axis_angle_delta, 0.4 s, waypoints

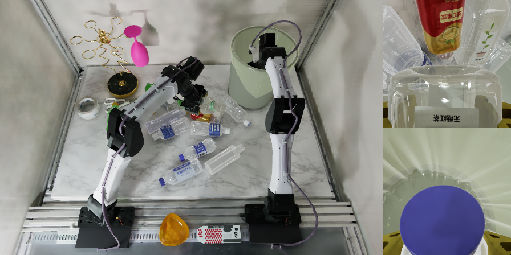R 604 -310 124, 49 -1 -87, 22 -97 13, 55. L 406 -53 144, 13 -41 -90, 85 -41 32, 44. Camera -164 -10 951, 50 0 -87, -1 -100 -1

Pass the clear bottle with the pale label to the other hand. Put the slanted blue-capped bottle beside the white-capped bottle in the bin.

right position: 0.0 0.0 -0.3; rotation: 0.68 0.03 0.73 0.3; gripper: 7.1
left position: 0.1 0.0 0.2; rotation: -0.14 0.25 0.96 0.2; gripper: 0.0
